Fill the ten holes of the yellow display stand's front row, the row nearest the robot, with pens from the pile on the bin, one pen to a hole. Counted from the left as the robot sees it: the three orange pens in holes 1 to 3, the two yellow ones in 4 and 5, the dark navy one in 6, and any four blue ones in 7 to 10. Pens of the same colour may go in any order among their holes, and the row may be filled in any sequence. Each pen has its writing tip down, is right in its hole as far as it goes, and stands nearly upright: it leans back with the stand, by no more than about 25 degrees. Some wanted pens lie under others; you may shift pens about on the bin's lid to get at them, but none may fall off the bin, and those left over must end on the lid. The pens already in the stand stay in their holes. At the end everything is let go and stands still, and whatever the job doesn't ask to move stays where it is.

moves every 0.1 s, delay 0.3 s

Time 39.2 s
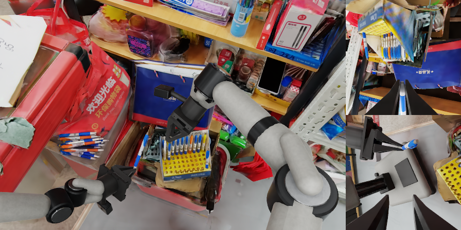C562 R501685331448577464539559570029e551612275 L478718318562557554431507572007e397623267

R494503496 L504500497503507501500
R496499498 L503500498501504501500
R499497500 L502500500
R499497500
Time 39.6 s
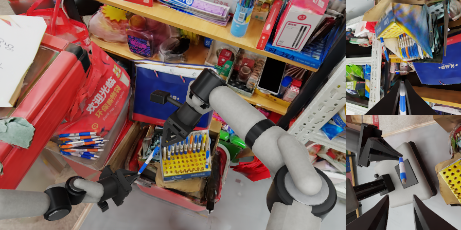C562 R499688329448577464539560570029e551614276 L480718316567555550441500580007e398622268

R499497500
R499497500
R499498500
hold
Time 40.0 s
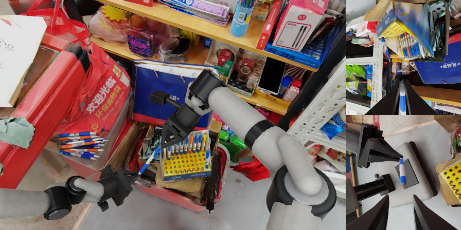C562 R499688329448577464539560570029e551614276 L480717316568555549441500581007e399622269

hold
hold
R497506498498499501495
R496514496496498502495
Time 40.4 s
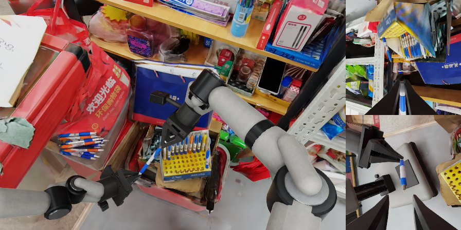C562 R499688329447577464539560570029e551614276 L480717316568555548442500582007e399622269

R493519493496499502493
R488520491
R489516492
R489513493
R495508496
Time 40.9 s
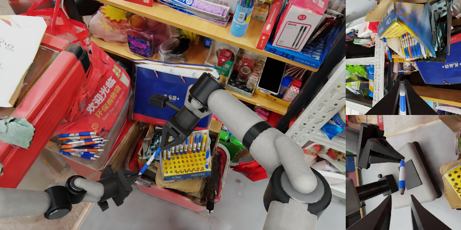C562 R497693328446574461538563568021e551617277 L480717316568555548442500582007e399622269

R498505498
R499503499
R499502499
R499502499
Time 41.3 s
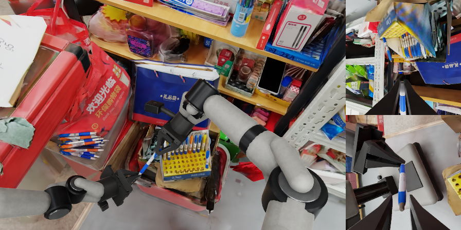C562 R495695326446574461537563568021e551619277 L480717316568555548442500582007e399622269

R499502499
R499502499
hold
hold
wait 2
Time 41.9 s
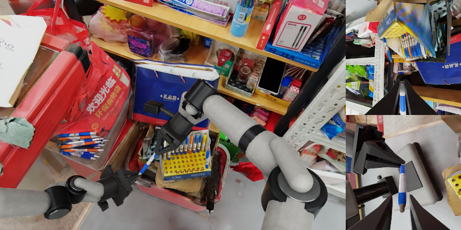C562 R494696326446574461537563568020e551619277 L480717316568555548442500582007e399622269

R501501501500500500495
R502502502501500500495
R502502502501500500491
R502501502501500499492
R502501502501500499494
R502500502500500500495
R501500501500500500495
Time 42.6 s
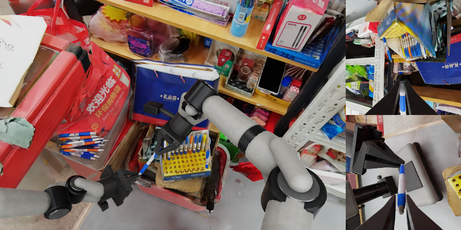C562 R494696326446574461537563568009e551619277 L480717316568555548442500582007e399622269

R501500501500500500495
R501500501500500500505
hold
R501500500 L500500500500500500514
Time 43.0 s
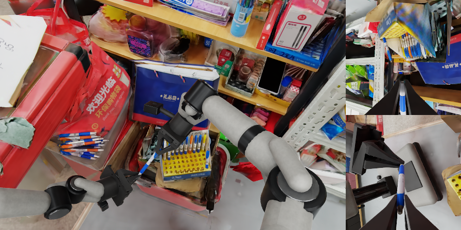C562 R494696326446574461537563568008e551619277 L480717316568555548442500582007e399622269

R501500499 L500500500500500500514
L494494495500500500511
R499499499 L487489491
R503499501501498499500 L482489497497491498500
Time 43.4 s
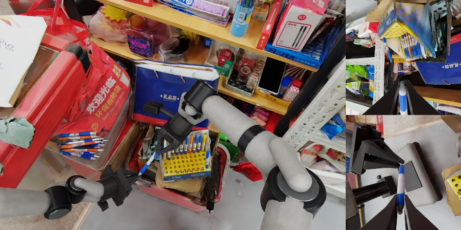C562 R494696326446574461537563568008e551619277 L480717316568555548442500582017e398621268

R507500502501496499500 L482492506493482496500
R513501504502494498500 L482496514489473495500
R516500506503493498500 L480498518487468495500e486504488
R519500507503491497500 L480500519486467495500e488506490
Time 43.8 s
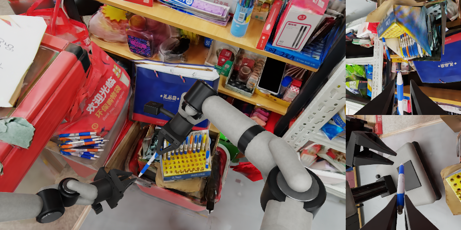C562 R496697326448575460536562570008e551619277 L475715315564556552435504576019e395619265

R522501508504489496500 L479504515485467495500
R526502509505488496500 L479504515485467495500
R528501510505486496500 L481502516485467494500
R534502511505486495500 L480502516485466494500
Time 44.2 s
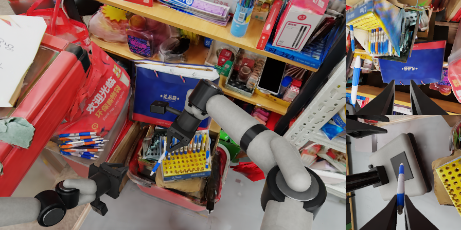C562 R505698329457580458530556577008e550618277 L467714323542563565410520539019e392620262

R536502512506486494500 L479502516485466495500
R535502511506485495500 L481502515485467495500
R535502511505485495500 L482502514486467495500
R536504510505486494500 L483503513485467494500
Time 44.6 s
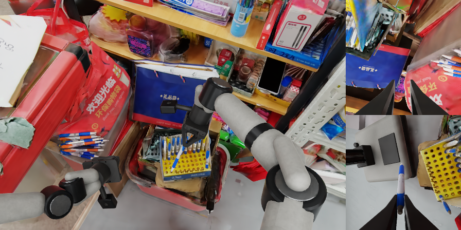C562 R517699334471586458516548586008e550617277 L459715330517574565405530490019e391623262

R535507509505486494500 L485504512485467494500
R525512507504486496500 L483503513485467494500
R517517505504488496500 L481505513484467495500
R504522502503491497500e493506504 L481505513484467495500
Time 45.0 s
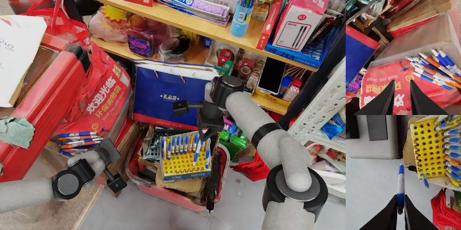C562 R532701340489592462498538592008e550617277 L452714338494586550426530440019e392627266

R497524501503492498500e491506505 L483505512485467495500
R491522501503493499500 L486506510486471495500
R489519502503494500500 L489507508487475495500
R494516502502496499500 L491508506489479496500
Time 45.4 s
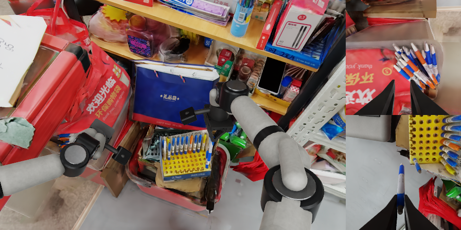C562 R536709340498593465488535593008e549619278 L444714345482594528463520409019e397632271

R496514502 L493510504491482497500
R497510504 L494512503491484497500
R497509505 L494513504491484497500
R496507505 L495511503493487497500
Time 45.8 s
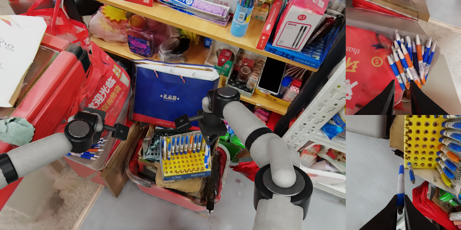C562 R534715341501594466484534593008e547622279 L439717350481598511489510401019e402636275

R495505505 L499510501494490497500
R496503503 L501507497495494498500
R496501502 L501504496497496499500
R497500501 L502502495498498499500
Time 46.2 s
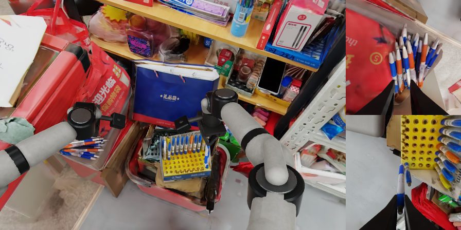C562 R534717342502594466484534593008e545624280 L437720353482598503503504400019e406639278

R497500501 L501502495
R497500501 L500502495
R498500502 L500502495
R498500501 L500501497
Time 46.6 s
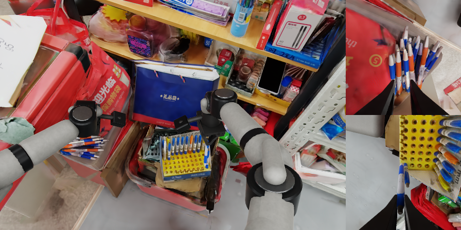C562 R534717342502594466484533593008e545625280 L437720353483598502505503400019e407640279

hold
hold
hold
hold
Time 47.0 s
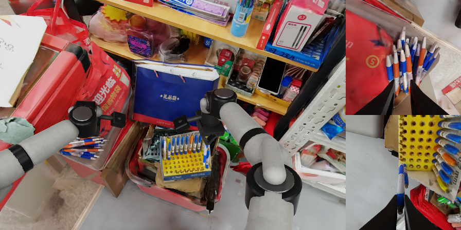C562 R533717343501594467484533593008e545625281 L437720352483599500506501400019e408640279

R499503501 L504507501497499497495
R499506503500502500500 L508514502495498495495
R498507502 L510521501494499494492
R499507500 L513523499493500494495
R500506499 L509519499496500496500
R500506498 L504513499
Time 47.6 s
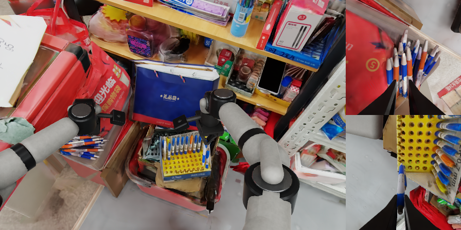C562 R532719343500594467485533593008e544626281 L439724353488599495510496401013e409642280

R501504498 L502507501
R501502499 L500502503
L500499504
R502501499 L500499504
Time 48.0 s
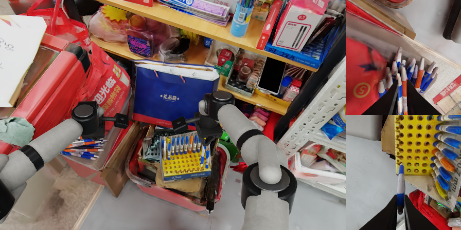C562 R532721343499594467485533593008e544627281 L441730351492599489511490401010e412646280

L500499504
L500499504
L501499503
L500500502
hold
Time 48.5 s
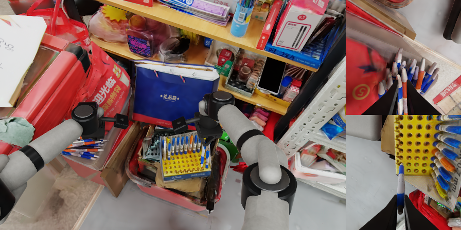C562 R532721343500594467485533593008e544627281 L441730351492599490510491401010e412646280

hold
hold
R502502499 L500503501
R504505498 L499506501
